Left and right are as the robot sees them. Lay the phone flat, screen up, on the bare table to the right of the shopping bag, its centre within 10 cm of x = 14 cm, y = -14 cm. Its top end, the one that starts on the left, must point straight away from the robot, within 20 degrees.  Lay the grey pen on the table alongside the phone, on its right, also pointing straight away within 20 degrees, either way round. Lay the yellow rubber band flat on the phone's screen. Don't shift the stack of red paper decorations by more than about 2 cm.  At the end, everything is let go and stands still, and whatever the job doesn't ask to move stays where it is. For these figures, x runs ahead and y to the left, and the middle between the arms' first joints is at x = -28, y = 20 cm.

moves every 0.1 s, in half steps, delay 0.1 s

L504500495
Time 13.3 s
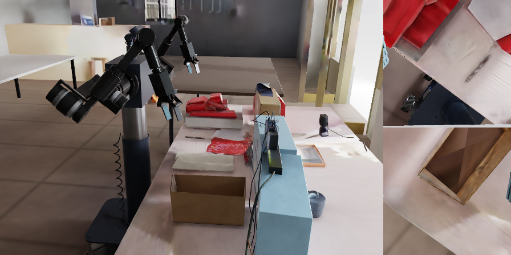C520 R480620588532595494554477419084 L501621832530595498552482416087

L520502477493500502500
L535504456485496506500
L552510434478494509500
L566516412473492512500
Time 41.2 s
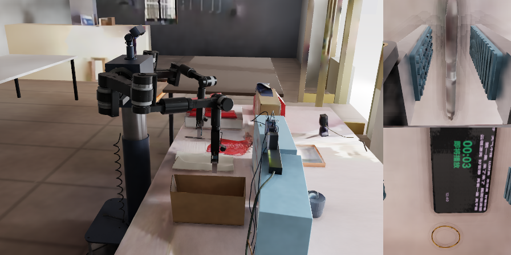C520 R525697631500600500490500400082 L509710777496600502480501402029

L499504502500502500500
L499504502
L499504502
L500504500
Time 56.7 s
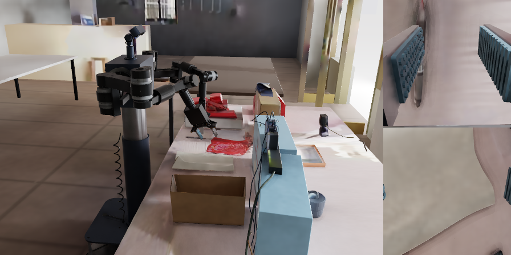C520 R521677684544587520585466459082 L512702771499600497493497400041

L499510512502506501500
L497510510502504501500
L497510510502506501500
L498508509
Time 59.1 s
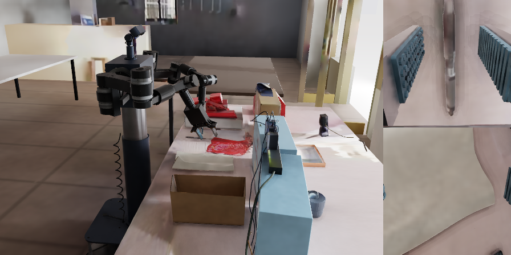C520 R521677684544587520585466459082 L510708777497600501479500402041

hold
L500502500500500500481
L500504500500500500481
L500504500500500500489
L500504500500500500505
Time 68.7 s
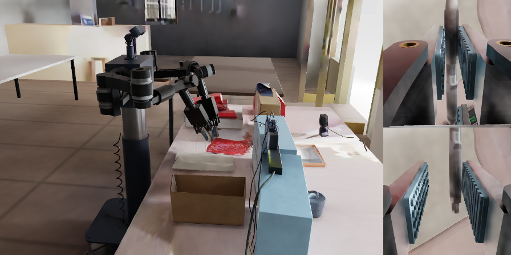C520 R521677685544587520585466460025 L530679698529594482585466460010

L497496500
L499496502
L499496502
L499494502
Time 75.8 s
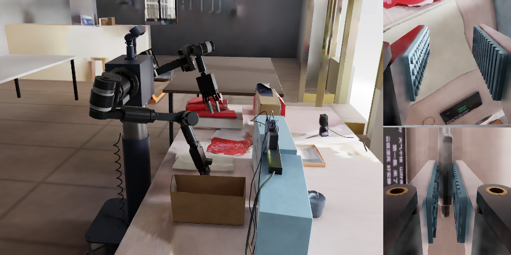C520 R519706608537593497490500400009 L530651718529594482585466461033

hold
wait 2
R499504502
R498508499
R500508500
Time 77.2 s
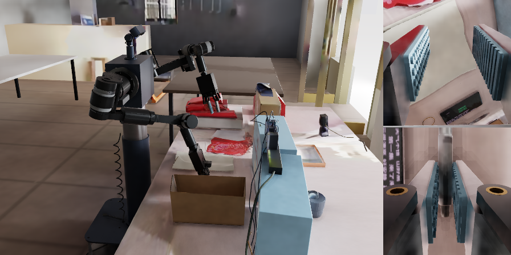C520 R519709609537593497491501400009 L530651718529594482585466461033

R500504500
R500506500
R500504500
R500504500
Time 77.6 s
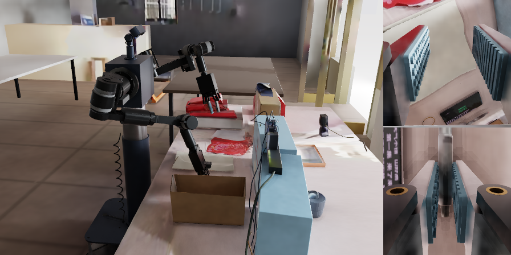C520 R519710609537593497491501400009 L530651718529594482585466461033

R500504500
R500504500
hold
hold
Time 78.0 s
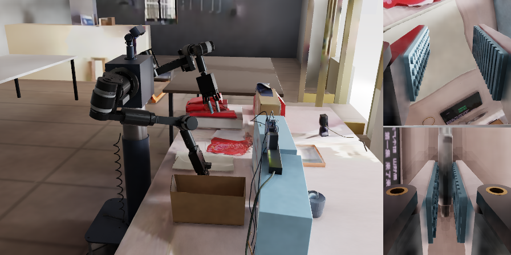C520 R518711609537593497491501400009 L530651718529594482585466461033

hold
hold
R502500501499502502516
R503500502499502502516
R500500503500500500513
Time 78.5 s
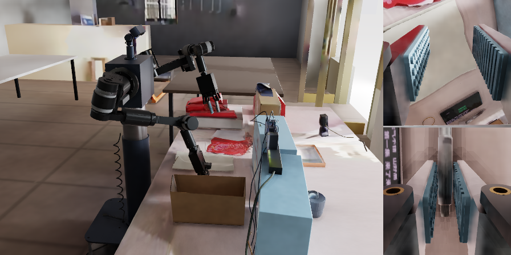C520 R518711609537593497490501401016 L530651718529594482585466461033

R500498500500500500505
R501488498
R501478498
R503456500
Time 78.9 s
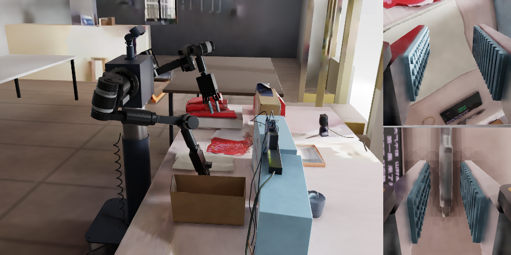C520 R519710609537593497490501401023 L530651718529594482585466461033

R501438498
R503462500
R503490500
hold
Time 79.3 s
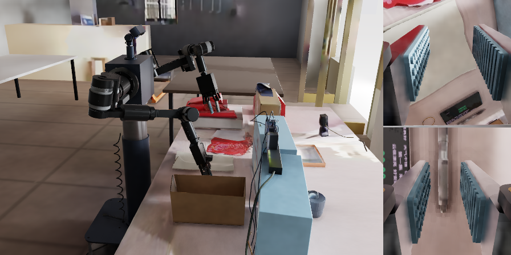C520 R520701608537593496490500401023 L530651718529594482585466461033

hold
R495502506498496503500
R483510522496484509500
R469520542492468517500
R454524558492454524500
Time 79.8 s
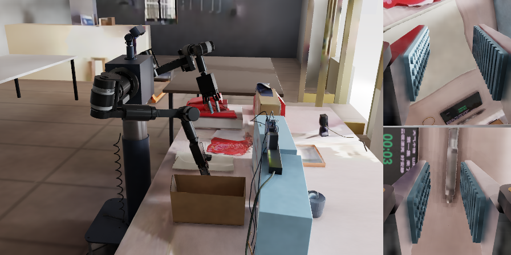C520 R517703612533594497499497400023 L530651718529594482585466461033

R444524568491446528500
R438520573492442531500
R435516571495442531500
R440510560496448525500
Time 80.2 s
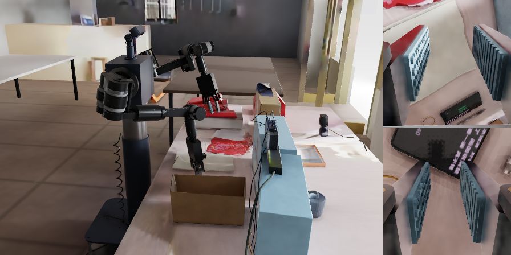C520 R503708627510600500546496411023 L530651718529594482585466461033

R454504545498458519500
R471500529499476512500
R489500512499492504500
hold
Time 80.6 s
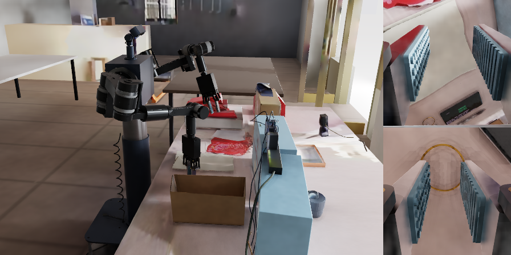C520 R496708634500600500563500423023 L530651718529594482585466461033

hold
hold
hold
R500502500500500500528
R500504500500500500528
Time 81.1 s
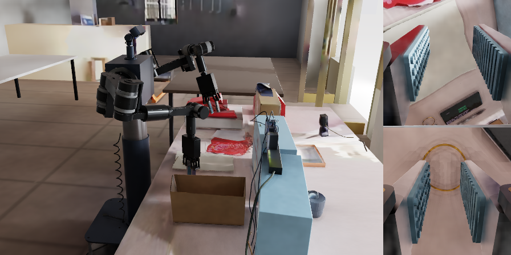C520 R496708634500600500563500423026 L530651718529594482585466461033

R500504500501500498521
R500504500501500498506
R500506500
R500506500
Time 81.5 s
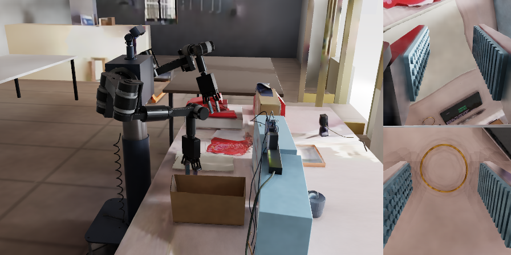C520 R496709633500600501563500422049 L530651718529594482585466461033

R500504500
R500504500
R500504500
R500504500
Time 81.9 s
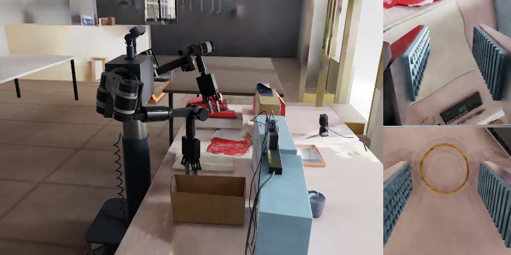C520 R496710633500600501563500422049 L530651718529594482585466461033

R500506500
R500506500
R500504500
R500504500
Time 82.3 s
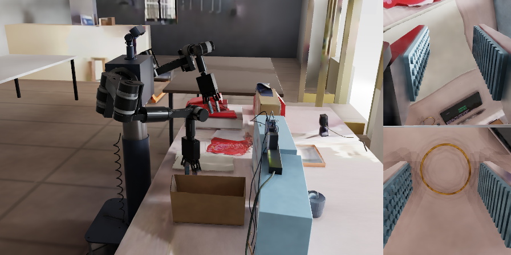C520 R495711634500600501563500423049 L530651718529594482585466461033

R500506500
R500504500
R500504500
hold
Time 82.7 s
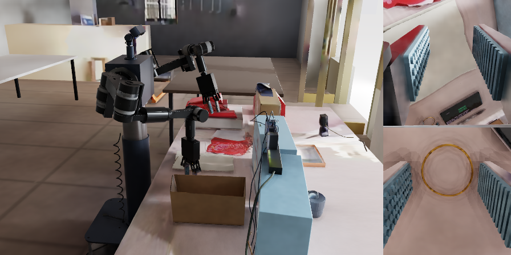C520 R495712634500600501563500423049 L530651718529594482585466461033

hold
R500502500
R500504500
hold
R500504500
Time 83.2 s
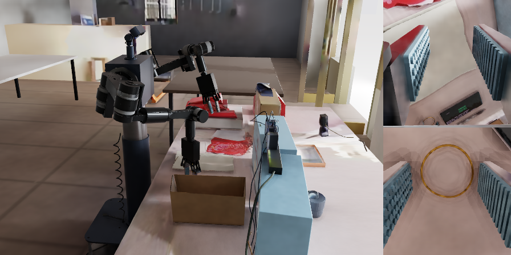C520 R495712634500600501563500423049 L530651718529594482585466461033

hold
R500502500
R500504500
hold
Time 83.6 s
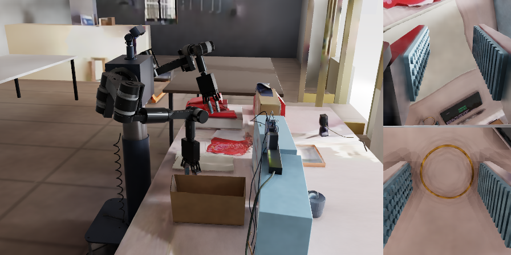C520 R495713634500600501563500423049 L530651718529594482585466461033

R500502500
R500502500
R500504500
hold
R500502500
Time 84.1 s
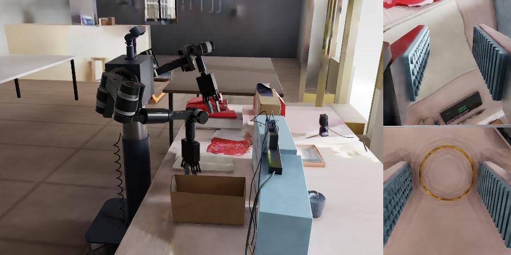C520 R495714634500600501563500423049 L530651718529594482585466461033

R500502500
R500504500
hold
R500502500
R500502500
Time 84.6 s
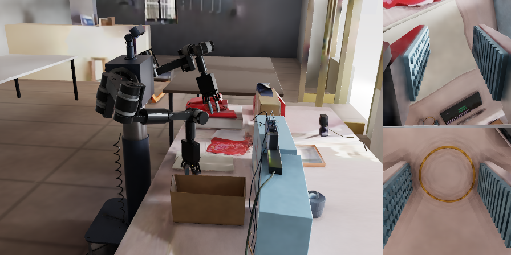C520 R495714634500600501563500423049 L530651718529594482585466461033

R500504500
R500500500
R500500500
R500500500
R500496500
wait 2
R500498500500500500495
R498498499499500502495
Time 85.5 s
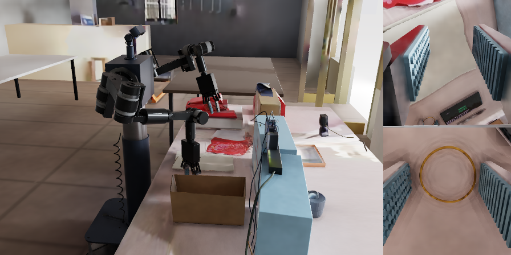C520 R495714634500600501563500423050 L530651718529594482585466461033

R500498500499500502495
R500498500500500500495
R500500500500500500495
R500500500500500500495
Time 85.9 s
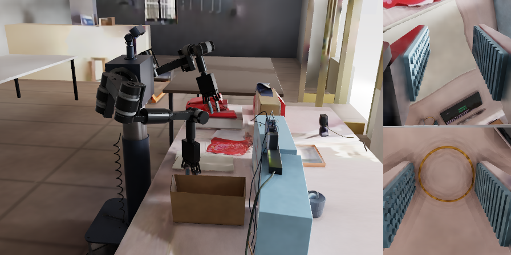C520 R495714634500600500564500423043 L530651718529594482585466461033

R500498500500500500495
R500498500500500500495
R500500500500500500495
R500500500500500500495
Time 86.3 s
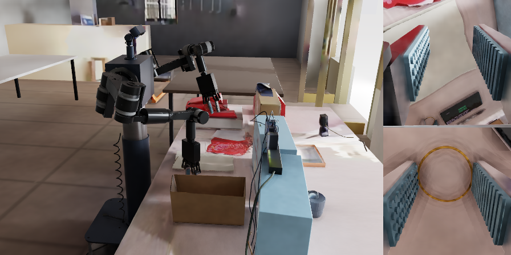C520 R496714634500600500563500423040 L530651718529594482585466461033

R500500500500500500495
R500500500500500500509
hold
hold
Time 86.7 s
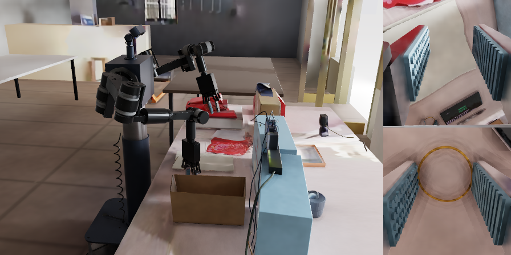C520 R496714634500600500563500423040 L530651718529594482585466461033

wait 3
R500496500
R500490500
R515470496
R529452491
R519470494
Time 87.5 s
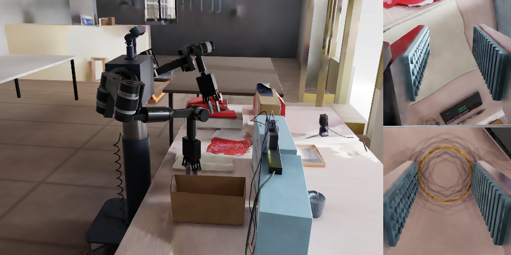C520 R498708633500600500563500423040 L530651718529594482585466461033

R506492499
hold
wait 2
R510500497
R530502493
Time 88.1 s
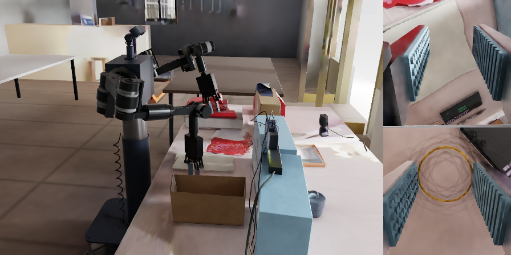C520 R499707633500600500563500423040 L530651718529594482585466461033

R555504486
R573504482
R581504478
R579502481
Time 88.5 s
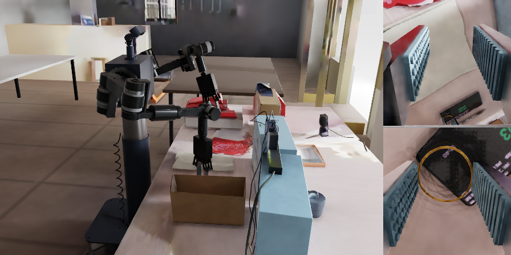C520 R514708628500600500564500423040 L530651718529594482585466461033

R574500485
R557500490
R533500492
R511500498
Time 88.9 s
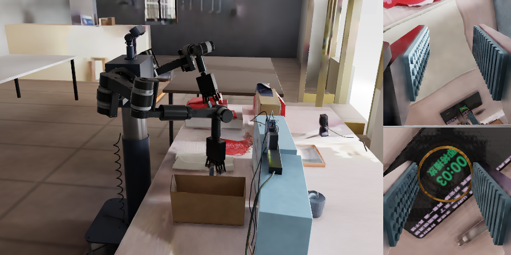C520 R525709626500600500563500423040 L530651718529594482585466461033

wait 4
R500502500
hold
R500504500
R500506500
R500506500
R500506500
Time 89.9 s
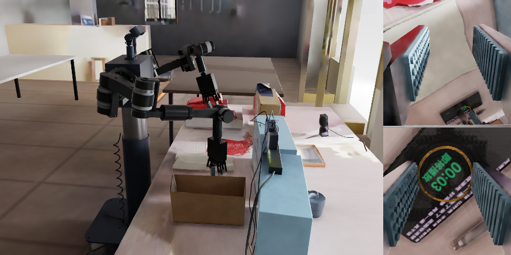C520 R526709626500600500563500423040 L530651718529594482585466461033

R500506500
R500506500
R500504500
R500504500
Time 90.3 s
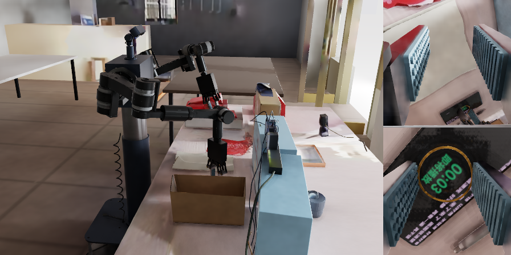C520 R526710626500600500563500423040 L530651718529594482585466461033

R500506500
R500506500
R500504500
R500504500
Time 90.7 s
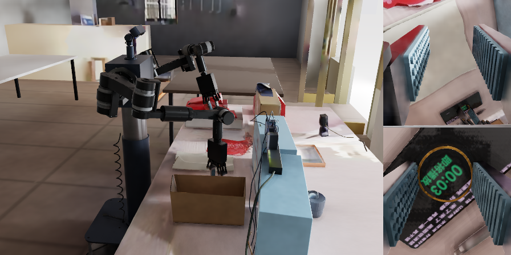C520 R526711626500600500563500423040 L530651718529594482585466461033

R500504500
hold
hold
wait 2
R500502500500500500527
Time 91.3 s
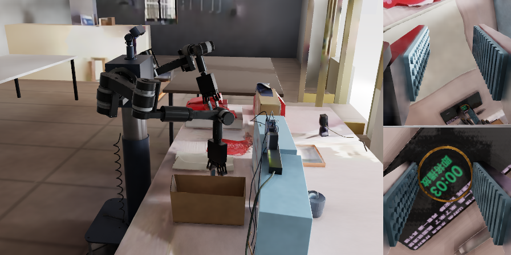C520 R526711626500600500563500423040 L530651718529594482585466461033

R500502500500500500527
R500498500500500500521
R500494500500500500507
R500474500
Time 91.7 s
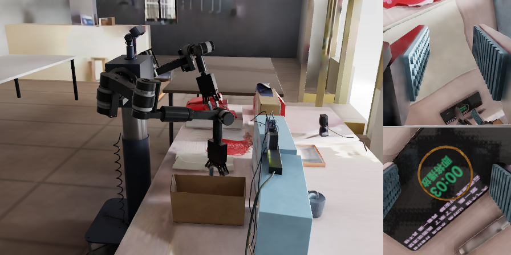C520 R527711626500600500563500423065 L530651718529594482585466461033

R500454500
R511424506
R521402516
R529398524
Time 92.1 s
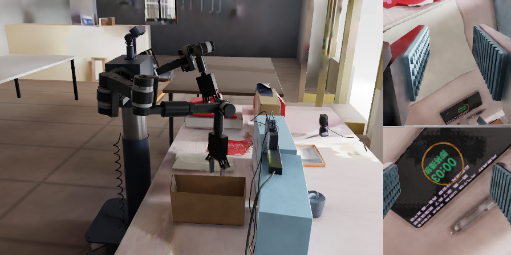C520 R528697627500600500564500423065 L530651718529594482585466461033

R536400529
R524442518
R506486505
hold
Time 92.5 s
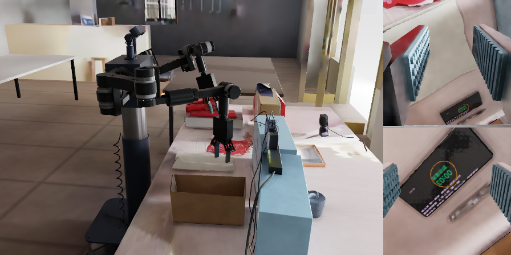C520 R533684631501600500563500423065 L530651718529594482585466461033

hold
hold
hold
hold
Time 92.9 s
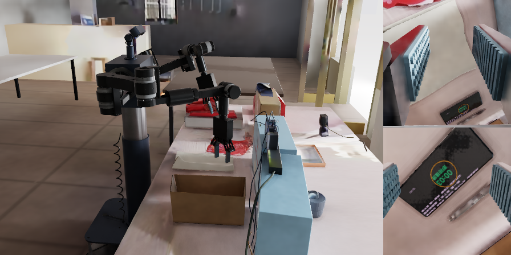C520 R533684631501600500563500423065 L530651718529594482585466461033

hold
hold
hold
hold
